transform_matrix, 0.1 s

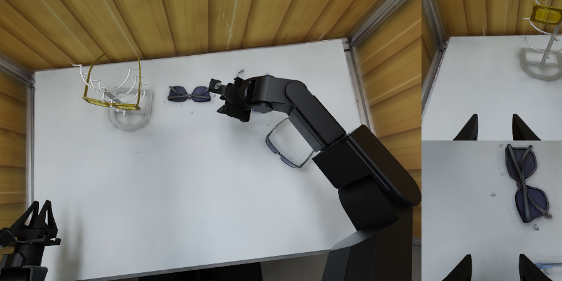R 484 -156 148, 17 54 -83, 95 -31 -1, 37. L 260 320 198, 94 -4 -34, -4 -100 0, 27. Camera 268 -98 833, 17 -2 -99, -11 -99 0
right matrix: 0.259 0.951 0.170 0.484 0.786 -0.310 0.535 -0.156 0.562 -0.005 -0.827 0.148; gripper: 0.037
left matrix: 0.340 -0.039 0.940 0.260 -0.011 -0.999 -0.038 0.320 0.941 0.003 -0.340 0.198; gripper: 0.027

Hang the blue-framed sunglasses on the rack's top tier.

right matrix: 0.300 0.936 0.187 0.490 0.782 -0.353 0.513 -0.195 0.546 -0.008 -0.838 0.135; gripper: 0.039
left matrix: 0.339 -0.040 0.940 0.260 -0.012 -0.999 -0.039 0.320 0.941 0.002 -0.339 0.198
